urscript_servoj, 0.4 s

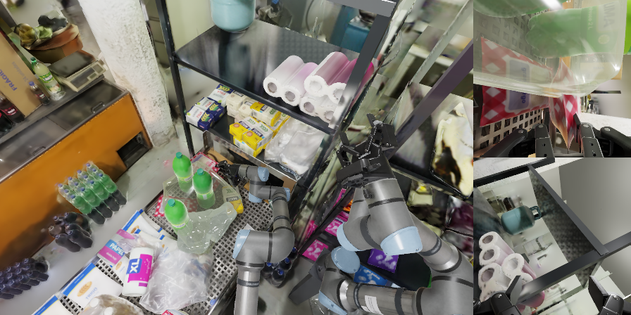R joints 104 -122 92 -170 -145 -82, 239 -281 866, 72 -66 19, -41 -19 89, 88. L joints 34 -22 50 -156 -26 -139, 807 -282 109, 90 28 -34, 33 9 94, 32. Camera 178 274 1341, 38 -45 -81, -76 -65 0
servoj([1.8115, -2.1306, 1.6061, -2.9609, -2.5292, -1.4364]) # right
rq_move(0) # right
servoj([0.5877, -0.3834, 0.8704, -2.7205, -0.4548, -2.4226]) # left
rq_move(162) # left

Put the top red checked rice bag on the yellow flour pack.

rq_move(1) # right
servoj([0.5864, -0.3879, 0.8660, -2.7156, -0.4451, -2.4241]) # left
rq_move(255) # left
